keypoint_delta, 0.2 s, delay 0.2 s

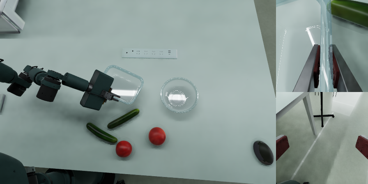R 57 655 -381, 71 62 34, 41 2 -91, 86. L -142 700 217, 60 80 -6, -45 27 -85, 9. Camera 762, -6 94 33, 100 6 0

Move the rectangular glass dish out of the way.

R500500500500501500500500500 L500493500507495507498500492
